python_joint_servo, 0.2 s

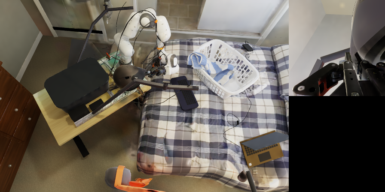R joints -6 29 -47 -135 -54 65 54, 356 -17 373, -9 -91 41, -8 -40 -91, 6. Camera 1051 -536 1642, -38 27 -88, 58 81 0
arm.servo_j([-0.104, 0.511, -0.825, -2.353, -0.948, 1.139, 0.936])
arm.gripper.move(0.006)

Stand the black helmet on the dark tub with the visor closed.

arm.servo_j([-0.112, 0.391, -0.881, -2.456, -0.999, 1.117, 0.905])
arm.gripper.move(0.000)
